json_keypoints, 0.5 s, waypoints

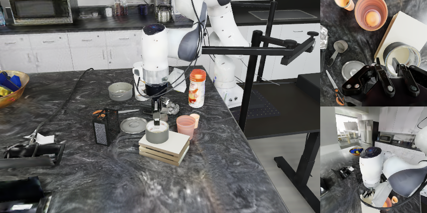R 455 454 109, -2 -2 -100, 21 98 -2, 36. Camera 606 1318 685, -16 -85 -51, -98 19 -1
{"arm": {"points": [457.4, 455.8, 229.2, 448.7, 426.4, 109.8, 460.3, 481.3, 108.7]}}

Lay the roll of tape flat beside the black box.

{"arm": {"points": [455.0, 453.6, 216.4, 448.7, 426.1, 96.5, 460.3, 480.5, 96.4]}}
